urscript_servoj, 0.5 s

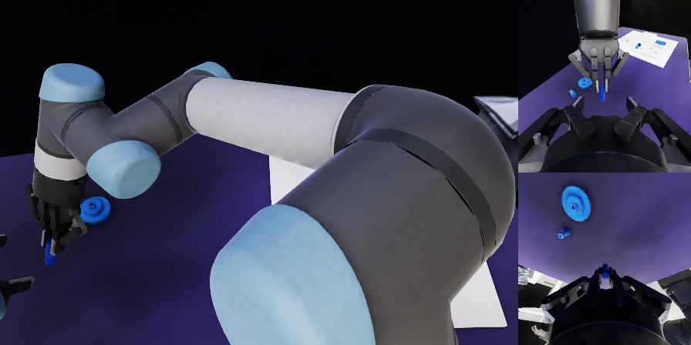R joints -148 -58 87 -119 -64 82, 436 315 114, -24 37 -90, -77 -64 -6, 15. L joints -157 -83 136 -151 -139 79, 397 362 137, 39 -66 -64, -86 -51 0, 85. Camera 7 61 803, 58 -11 -81, -19 -98 0
servoj([-2.5816, -1.0038, 1.5154, -2.0832, -1.1092, 1.4268]) # right
rq_move(211) # right
servoj([-2.7367, -1.4515, 2.3753, -2.6404, -2.4331, 1.3815]) # left
rq_move(1) # left

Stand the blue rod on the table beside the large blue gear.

servoj([-2.5239, -0.9082, 1.4243, -2.0726, -1.5473, 1.1366]) # right
rq_move(241) # right
